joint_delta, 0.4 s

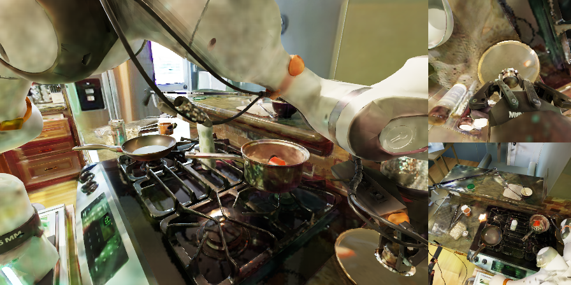R joints -48 48 15 -74 -12 127 4, 617 -468 39, 11 -5 -99, 60 80 2, 43. Camera 179 -528 378, 51 78 -36, 83 -55 -1

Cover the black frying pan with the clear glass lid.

R502501498501487512510460
